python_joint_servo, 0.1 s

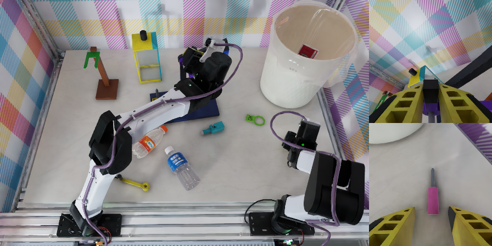R joints -17 79 19 13 6 9, 289 -417 21, 61 -31 -73, -47 -88 -1, 43. L joints -51 124 112 -7 -64 18, 473 -32 295, 96 25 -16, 12 -81 -57, 18. Camera -166 -6 948, 50 1 -87, -1 -100 -1
right.servo_j([-0.301, 1.378, 0.331, 0.225, 0.110, 0.152])
right.gripper.move(0.043)
left.servo_j([-0.890, 2.164, 1.953, -0.124, -1.118, 0.315])
left.gripper.move(0.018)

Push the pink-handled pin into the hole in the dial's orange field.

right.servo_j([-0.309, 1.441, 0.335, 0.285, 0.108, 0.148])
right.gripper.move(0.044)
left.servo_j([-0.886, 2.162, 1.946, -0.109, -1.111, 0.316])
left.gripper.move(0.000)
